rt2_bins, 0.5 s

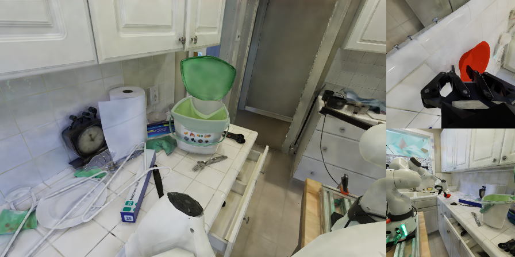R 524 534 35, 32 48 -82, 45 69 57, 39. Camera 313 559 586, 40 -77 -50, -86 -50 7

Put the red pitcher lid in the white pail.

0 128 128 129 128 129 128 255
